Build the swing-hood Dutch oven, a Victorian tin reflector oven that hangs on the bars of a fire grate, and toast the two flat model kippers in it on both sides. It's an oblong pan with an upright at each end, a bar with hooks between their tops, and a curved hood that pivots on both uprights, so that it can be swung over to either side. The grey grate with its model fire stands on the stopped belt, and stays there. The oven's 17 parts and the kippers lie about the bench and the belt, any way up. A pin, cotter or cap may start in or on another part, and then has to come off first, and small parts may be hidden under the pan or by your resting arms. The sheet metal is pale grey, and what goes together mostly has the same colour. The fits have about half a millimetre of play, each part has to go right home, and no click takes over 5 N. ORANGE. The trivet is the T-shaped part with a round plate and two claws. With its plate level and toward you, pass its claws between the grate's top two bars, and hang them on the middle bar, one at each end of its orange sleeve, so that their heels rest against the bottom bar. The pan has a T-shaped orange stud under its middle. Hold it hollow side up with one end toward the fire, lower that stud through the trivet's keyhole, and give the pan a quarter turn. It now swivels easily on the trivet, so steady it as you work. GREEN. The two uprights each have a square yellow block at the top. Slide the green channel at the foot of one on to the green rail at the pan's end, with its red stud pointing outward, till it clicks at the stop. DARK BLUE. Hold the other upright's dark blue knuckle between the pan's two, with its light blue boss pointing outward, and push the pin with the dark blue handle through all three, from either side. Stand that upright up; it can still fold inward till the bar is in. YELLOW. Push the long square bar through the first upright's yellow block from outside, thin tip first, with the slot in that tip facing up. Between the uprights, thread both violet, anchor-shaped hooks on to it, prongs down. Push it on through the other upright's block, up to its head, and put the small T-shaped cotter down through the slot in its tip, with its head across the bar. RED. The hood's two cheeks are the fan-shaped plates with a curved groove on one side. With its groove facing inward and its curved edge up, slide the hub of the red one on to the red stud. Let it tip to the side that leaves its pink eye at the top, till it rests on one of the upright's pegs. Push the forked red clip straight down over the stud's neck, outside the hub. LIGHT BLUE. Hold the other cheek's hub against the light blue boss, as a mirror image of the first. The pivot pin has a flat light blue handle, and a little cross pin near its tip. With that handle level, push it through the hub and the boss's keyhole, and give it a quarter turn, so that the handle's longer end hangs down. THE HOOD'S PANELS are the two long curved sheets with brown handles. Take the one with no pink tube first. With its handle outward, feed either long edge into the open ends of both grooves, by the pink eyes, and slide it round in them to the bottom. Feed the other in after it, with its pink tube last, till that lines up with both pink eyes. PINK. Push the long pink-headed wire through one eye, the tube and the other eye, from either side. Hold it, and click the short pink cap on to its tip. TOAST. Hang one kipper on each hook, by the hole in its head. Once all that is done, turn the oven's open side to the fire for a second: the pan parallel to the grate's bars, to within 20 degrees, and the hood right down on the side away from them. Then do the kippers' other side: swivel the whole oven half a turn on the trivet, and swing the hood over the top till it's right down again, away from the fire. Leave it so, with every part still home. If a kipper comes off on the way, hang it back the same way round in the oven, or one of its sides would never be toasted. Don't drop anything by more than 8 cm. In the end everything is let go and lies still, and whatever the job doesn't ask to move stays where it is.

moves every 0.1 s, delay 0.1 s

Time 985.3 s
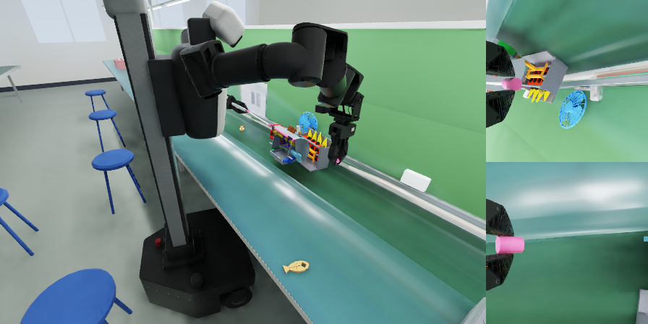C529 R591612445501600497588500547020e535512392 L509606600586533462543412519015e429506615

R449519549528500520490e491535482
R450507551533502520490e486537478
R462492544534505517490e482535476
R476481533531507513490e480529478
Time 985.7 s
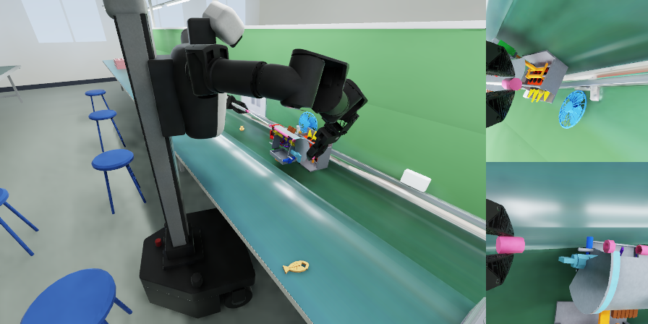C529 R571615466475589538587503549020e531523386 L509606600586533462543412519015e429506615

R489478520525507509490e483521482
R496485508515505505490e488512489
R500496501505503502490e495505495
hold
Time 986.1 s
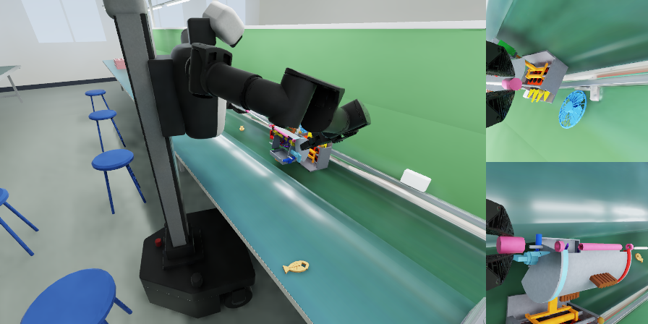C529 R566608474470570564591500542020e525531379 L509606600586533462543412519015e429506614

hold
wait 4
L503499495e500500500
L507497486499501501490e500497499
L508497482e501496499
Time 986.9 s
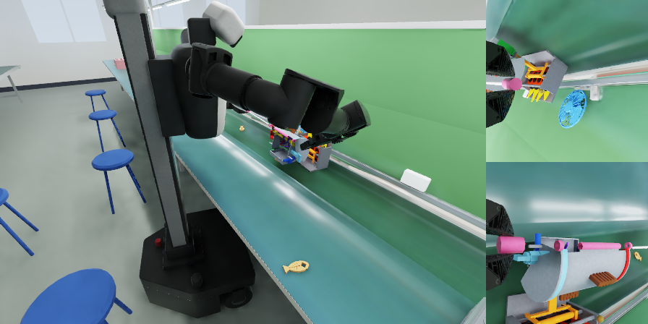C529 R566608474470570565591500542020e525531379 L510606599586534462543412520015e429506614

L505497490e501498500
L501499497
hold
hold
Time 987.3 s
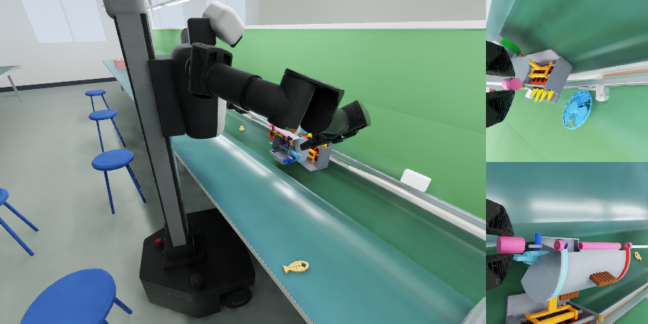C529 R566608474470570565591500542020e525531379 L512605595586534461543412520015e429505614

hold
L499501501
L498500502
L497500502
L498500501
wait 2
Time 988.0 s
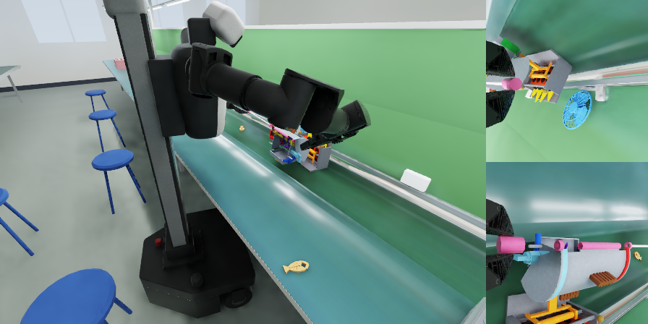C529 R566608474470570565591500542020e525531379 L511605596586534461544412520015e429505614

hold
L499500500501500501490
hold
hold
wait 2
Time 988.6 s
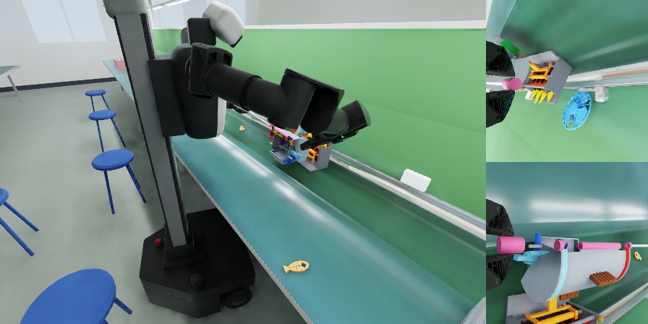C529 R566608474470570565591500542020e525531379 L511605596585534461544412519015e429504614

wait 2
L500501500500501501490
L501501499
L503499498
L502499497
L502499496
